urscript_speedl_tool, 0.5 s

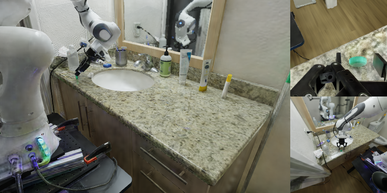R -385 345 984, -68 70 -21, -29 1 96, 56. Camera 388, 1 45 89, 100 -2 0

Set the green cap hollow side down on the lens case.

speedl(in_tool([-0.017, 0.001, 0.016, 0.00, 0.00, 0.00]), a=5)
rq_move(94)
